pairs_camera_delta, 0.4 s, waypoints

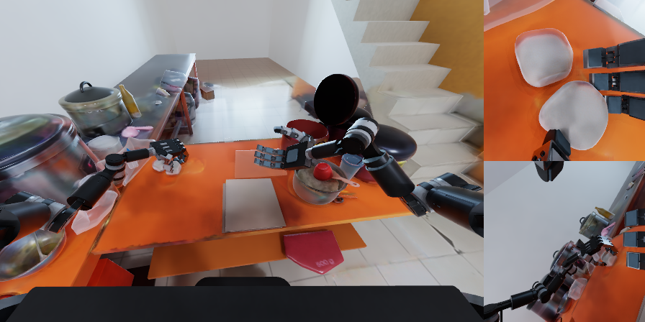R 118 -89 685, -87 -40 -30, 50 -68 -55, 114, tips -109 -41 144, -160 -172 132, -134 -193 131, -109 -214 122. L -391 35 950, -35 73 58, 7 -60 80, 40, tips -106 58 137, -122 127 124, -89 138 133, -56 143 123. Base. Camera 686, 0 -75 -66

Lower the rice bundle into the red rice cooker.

R: position x=+0 y=+0 z=+0 rotation rx=+0.0 ry=+0.0 rz=-0.1 grip=-1 thumb thumb_x=+0 thumb_y=-1 thumb_z=+0 index index_x=+0 index_y=+0 index_z=+0 middle middle_x=+0 middle_y=+0 middle_z=+0 ring ring_x=+0 ring_y=+0 ring_z=+0 | L: position x=+6 y=-31 z=-31 rotation rx=-0.7 ry=+0.3 rz=-0.4 grip=-2 index index_x=-1 index_y=+1 index_z=+0 ring ring_x=+0 ring_y=+1 ring_z=+0 | base forward=+0 left=+0 turn_left=+0.0
